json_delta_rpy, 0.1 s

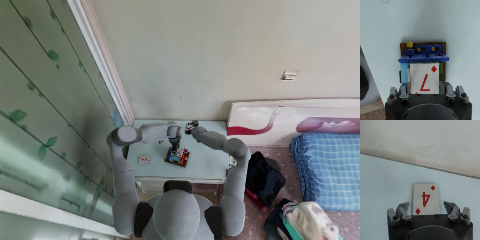R 727 -61 30, 58 18 -80, 29 -96 0, 76. L 498 39 100, -3 -8 -100, 96 -26 0, 60. Camera -103 -24 1396, 56 3 -83, 3 -100 -2

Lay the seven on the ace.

{"right": {"grip": 0.85}, "left": {"position": {"x": 0.1, "y": -0.3, "z": -0.5}, "grip": 0.51}}
